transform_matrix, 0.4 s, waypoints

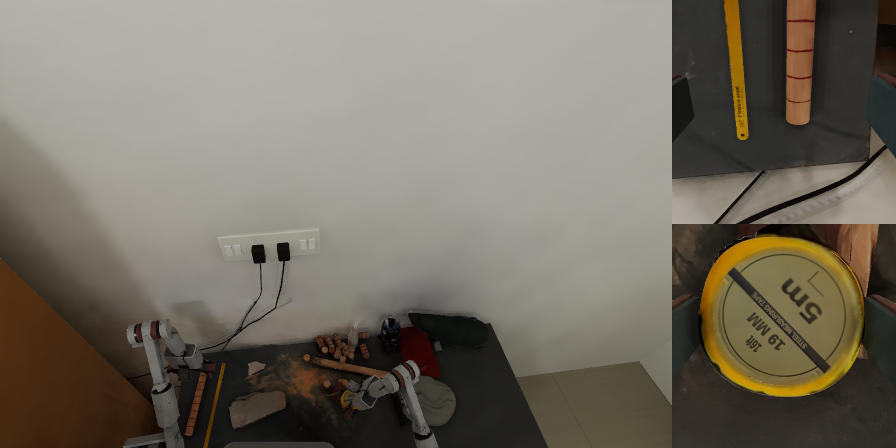R 359 -145 29, 18 26 -95, 83 -55 0, 71. L 399 351 113, 0 0 -100, -1 100 0, 78. Camera -46 -63 1275, 70 -2 -72, 0 -100 2
right matrix: 0.523 0.834 0.176 0.359 0.792 -0.552 0.261 -0.145 0.315 0.003 -0.949 0.029; gripper: 0.071
left matrix: -1.000 -0.007 0.002 0.399 -0.007 1.000 -0.002 0.351 -0.002 -0.002 -1.000 0.113; gripper: 0.078

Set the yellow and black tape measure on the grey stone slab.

right matrix: 0.518 0.838 0.175 0.359 0.796 -0.546 0.260 -0.143 0.313 0.005 -0.950 0.048; gripper: 0.059
left matrix: -1.000 -0.002 0.001 0.399 -0.002 1.000 -0.004 0.348 -0.001 -0.004 -1.000 0.112
